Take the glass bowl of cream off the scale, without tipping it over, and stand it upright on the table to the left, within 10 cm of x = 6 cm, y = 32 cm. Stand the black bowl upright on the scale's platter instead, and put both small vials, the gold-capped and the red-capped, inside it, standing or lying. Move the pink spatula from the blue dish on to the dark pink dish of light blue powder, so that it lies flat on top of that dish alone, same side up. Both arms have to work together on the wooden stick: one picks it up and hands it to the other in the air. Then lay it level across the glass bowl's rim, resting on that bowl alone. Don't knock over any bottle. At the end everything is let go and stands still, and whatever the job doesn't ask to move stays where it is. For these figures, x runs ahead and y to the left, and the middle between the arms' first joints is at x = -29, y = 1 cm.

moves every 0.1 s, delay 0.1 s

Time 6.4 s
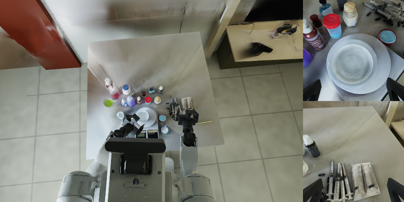C573 R554822336502540591600499498089e543805178 L481837322551564558575501433089e405806193

L512514517
L513506517
L511502516
L508501512
L506502508
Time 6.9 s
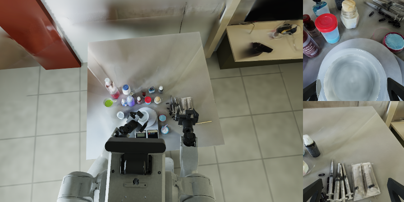C573 R554822336502540591600499498089e543805178 L487842328551564558575501434089e410810199

L504501506
L503500504
L502500503500499500460e507502501
L501500501500499500460e506501499
L501500500499500500460
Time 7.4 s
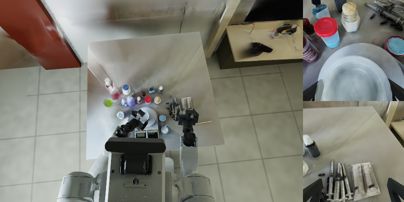C573 R554822336502540591600499498089e543805178 L488843330550563559575501434082e412811201

L500499500499500500460
L499499500500500500460
hold
L497491499
L495481499
L485482491
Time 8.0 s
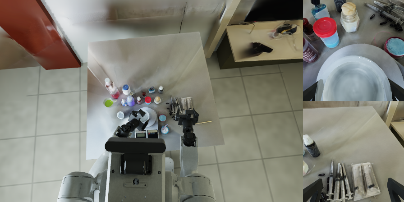C573 R554822336502540591600499498089e543805178 L488842330550565558575501434082e412810200

L475484487
L459494476
L451500468
L446502466
L446502468
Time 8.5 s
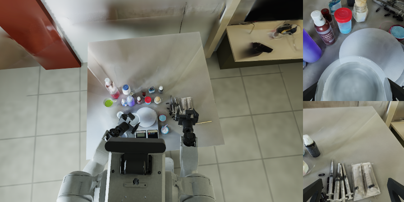C573 R554822336502540591600499498089e543805178 L471837322550564559576501435082e401804191

L443502475
L439504481
L442505491
L447504497
L457502502
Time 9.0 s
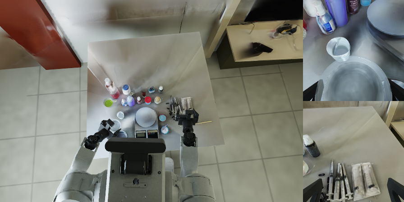C573 R554822336502540591600499498089e543805178 L441840314550565558576501434082e385791179

L461501503
L469504502
L472505502
L476511503
L478517504
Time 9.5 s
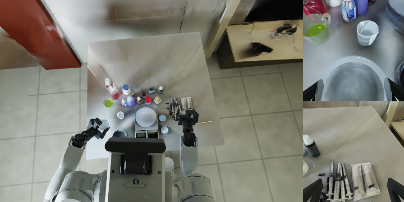C573 R554822336502540591600499498089e543805178 L424841316550564558575501434082e378787180

L487521503
L493525501
L498517503
L501511502
L501504504
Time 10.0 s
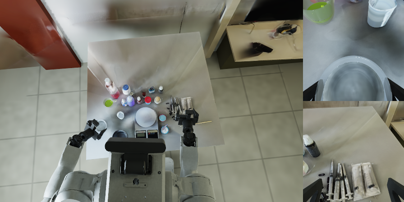C573 R554822336502540591600499498089e543805178 L419852316550565557575501434082e377787181

L501504503e506505501
L501501502501500499514e506504500
L501500501501500499509
L500500499500500500508
L500500500
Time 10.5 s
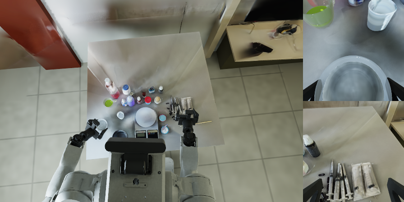C573 R554822336502540591600499498089e543805178 L420852318551564558575501434088e379789182

hold
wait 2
L499490499
L499481498
L499471499
L502466498
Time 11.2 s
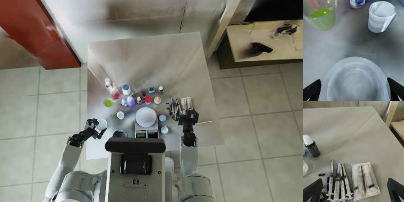C573 R554822336502540591600499498089e543805178 L419848318550564558576501434089e378788181

L506470495498504501460
L511476492497506502460
L520484487496511504465
L528489483495514506485
L528493483495515507500
